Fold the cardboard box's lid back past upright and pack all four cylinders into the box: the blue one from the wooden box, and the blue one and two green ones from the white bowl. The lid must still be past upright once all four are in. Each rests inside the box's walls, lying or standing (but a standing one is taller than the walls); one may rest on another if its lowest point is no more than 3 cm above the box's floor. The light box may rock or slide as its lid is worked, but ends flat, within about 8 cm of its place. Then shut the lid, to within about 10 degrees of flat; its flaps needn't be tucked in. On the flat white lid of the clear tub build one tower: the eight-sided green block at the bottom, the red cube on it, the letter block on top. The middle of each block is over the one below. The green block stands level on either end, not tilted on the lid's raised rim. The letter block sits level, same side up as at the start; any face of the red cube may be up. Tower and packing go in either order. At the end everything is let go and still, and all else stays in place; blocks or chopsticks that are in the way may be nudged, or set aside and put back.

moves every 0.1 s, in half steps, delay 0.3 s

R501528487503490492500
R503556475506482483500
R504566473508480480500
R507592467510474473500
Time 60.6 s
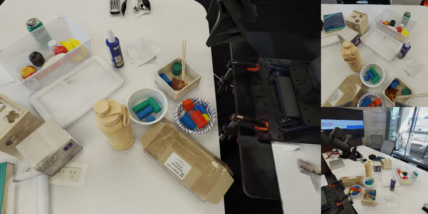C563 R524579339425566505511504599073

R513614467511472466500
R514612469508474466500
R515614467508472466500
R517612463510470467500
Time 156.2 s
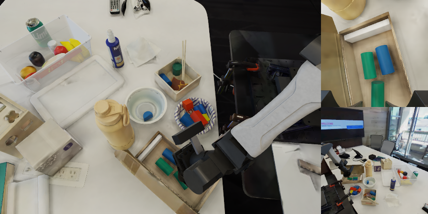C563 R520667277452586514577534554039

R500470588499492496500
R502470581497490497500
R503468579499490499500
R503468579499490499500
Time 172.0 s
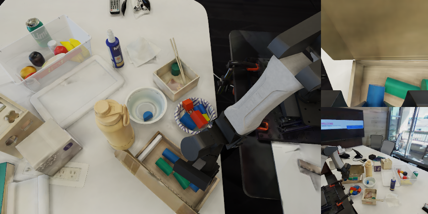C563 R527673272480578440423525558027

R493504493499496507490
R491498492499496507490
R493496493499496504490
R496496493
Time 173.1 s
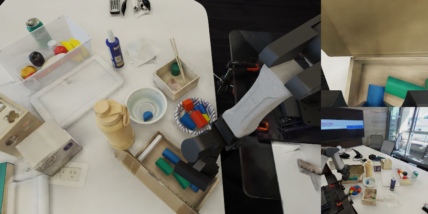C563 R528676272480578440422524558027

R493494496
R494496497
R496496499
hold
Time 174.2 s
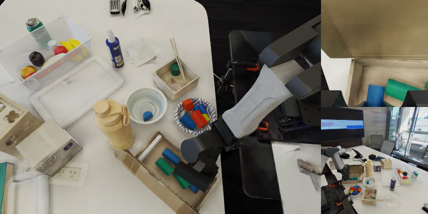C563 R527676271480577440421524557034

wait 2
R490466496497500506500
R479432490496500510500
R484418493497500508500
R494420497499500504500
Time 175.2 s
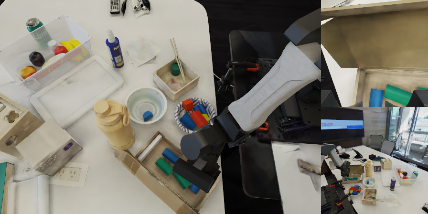C563 R525664270478576439420522556038

R440382469513516513477
R418364464511522520500
R418366469511526520500
R426376478514528517500
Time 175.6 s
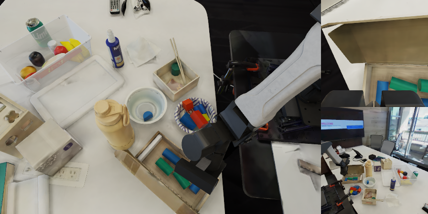C563 R527656270483581444422524558001

R416398473517530514500
R402410465516530515500
R398454461514530514500
R409512469517528508500
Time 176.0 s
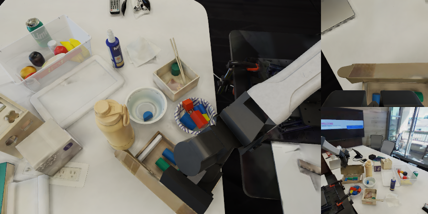C563 R516636264473583451425514565000

R432554480521526499500
R453580490518520493500
R463580492511516494500
R472572494507512493500
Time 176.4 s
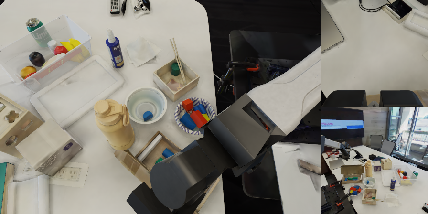C563 R500623255461581457431504572000

R480552497504510496500
R486546500503508497500
R489544500503508497500
R490548501503506497500
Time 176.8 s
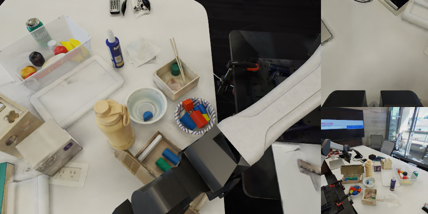C563 R496634253462585464434502575000

R492550503504506496500
R494546503504506496500
R494542503504506496500
R492538500503506497500
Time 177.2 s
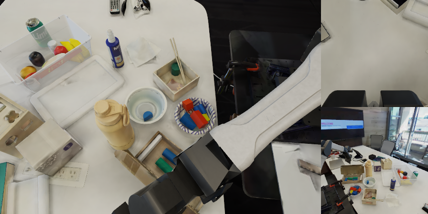C563 R495638252462585464435503576000

R492538500501506499500
R492538500501506499500
R494534503501506496500
R497532506503506494500
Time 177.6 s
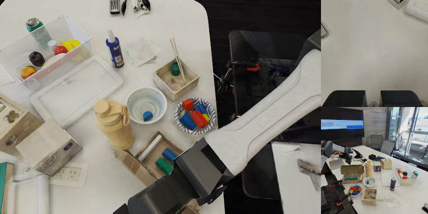C563 R495641252463586465435503576000

R497526506503506497500
R497522506503508497500
R497522506503508497500
R497522506503506497500
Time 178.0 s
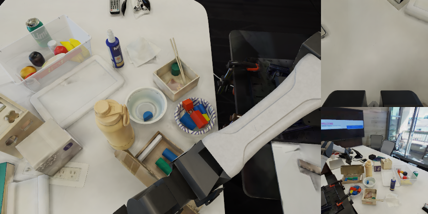C563 R494643252463586465435503576000

R497520506503506497500
R499514504
R497506503
R496498501
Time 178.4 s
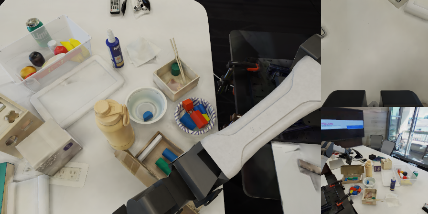C563 R494645252463586466436503577000

R497496500
hold
hold
hold
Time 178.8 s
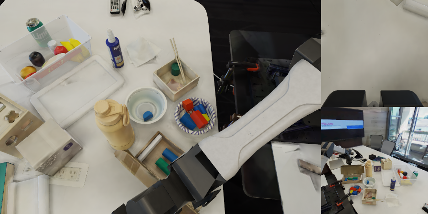C563 R494646252463587467437503578000

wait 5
R520494523
R540486542500502500500
R560480562500508497500
R564462572501514496500
R561472578501522496500
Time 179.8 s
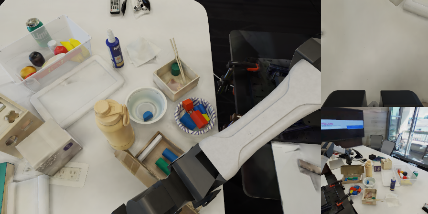C563 R494646252463587467437503578000

R557476576501526499500
R555484575501528499500
R553490575500530500500
R548504571500530500500
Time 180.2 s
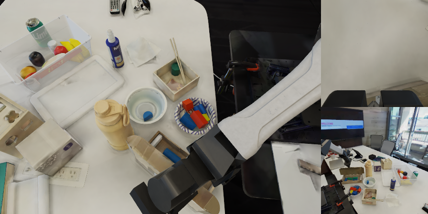C563 R505645263464589471442503582000

R544516569500532500500
R541534561500532500500
R540544556501532499500
R534548548503530497500
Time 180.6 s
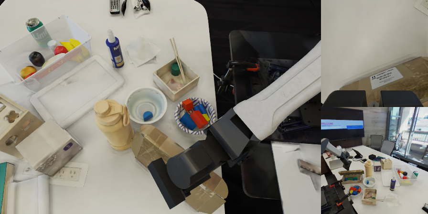C563 R514648274463590478454503589000

R524546538500528497500
R519546532500526497500
R523542531503518494500
R527542530504516493500
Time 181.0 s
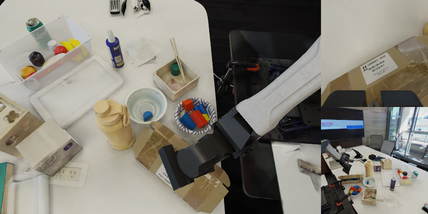C563 R519655281461590483466503594000

R521538524503514494500
R518536521503512494500
R521534521503512494500
R520532523503510494500
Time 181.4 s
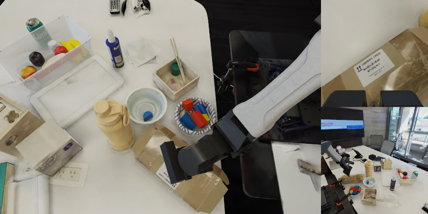C563 R520660283460591487475503597000

R518528521501510496500
R518530521501510496500
R520530523503510494500
R521524521503508494500
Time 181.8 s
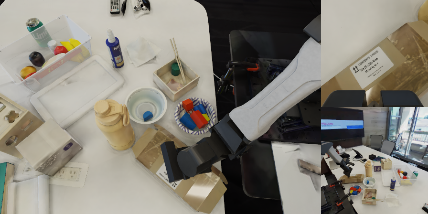C563 R521664283460591489479503598000

R518516518503506497500
R516510518
R517510517
R517510517
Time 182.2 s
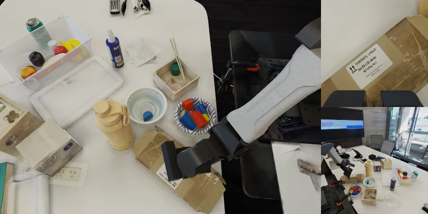C563 R521666284461591490482503598000

R516510515
R513506513
R506502508
R500498503
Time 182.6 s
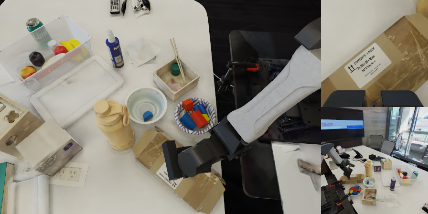C563 R522667284460591491483503598000

R497496500
R497496500
R499496499
R499496499
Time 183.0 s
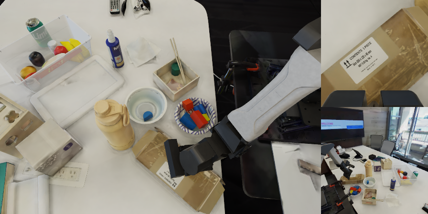C563 R524668286462592492484502599000

R499496499
R499496499
R499496499
R499496499
R499496499
R497496497
R497496497
R497496497
R497496497
R497496497
R497496497
R497496497
R480458489496498507500
R465420479492498514500
R473412485493498510500
R487424493497498503500
R503462500501498496500
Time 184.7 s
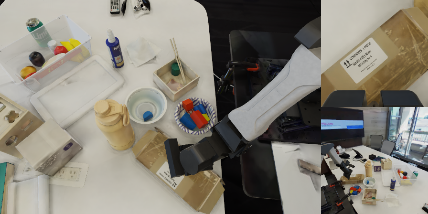C563 R523666286461592492484502599000

R507486504503498494500
R497494531501514499500
R489494557503532503500
R490496552501530504500
